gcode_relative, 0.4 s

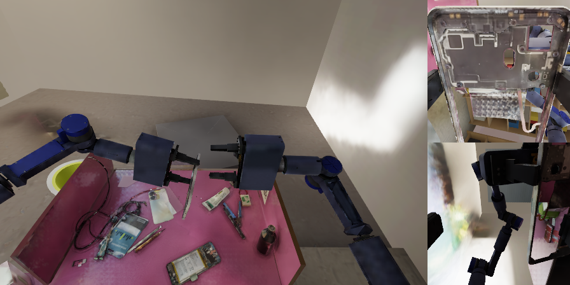R 662 -16 377, 0 100 0, 0 0 -100, 82. L 695 49 312, -6 -96 -27, -8 -26 96, 75. Base. Camera 292 -1 710, 81 -2 -59, 0 -100 3

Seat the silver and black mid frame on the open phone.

T1 G91 G1 X0.0 Y0.0 Z0.0 A0.0 B0.0 C0.0 S81.4
T2 G91 G1 X3.7 Y-9.0 Z50.1 A-13.0 B3.8 C3.3 S64.6
